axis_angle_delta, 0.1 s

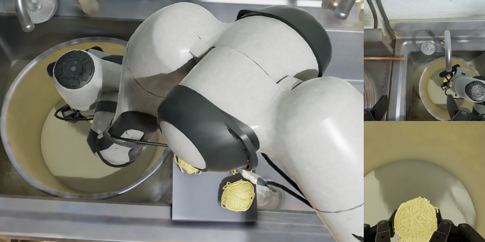R 434 193 -145, 21 5 -98, 41 -91 4, 58. L 350 355 385, 46 0 -89, -3 -100 -2, 89. Camera -39 -14 950, 38 1 -92, 3 -100 0

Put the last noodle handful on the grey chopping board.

right position: -2.9 -2.5 6.3; rotation: -0.08 0.03 -1.00 8.0; gripper: 1.8
left position: 0.0 0.0 0.0; gripper: 9.0
